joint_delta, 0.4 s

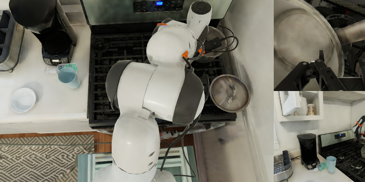R joints -5 32 -23 -106 6 144 -48, 605 -319 126, 7 -19 -98, -34 92 -21, 46. Camera 102 -12 971, 32 -1 -95, -3 -100 0

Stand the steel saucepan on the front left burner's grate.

R501495499495500500500501
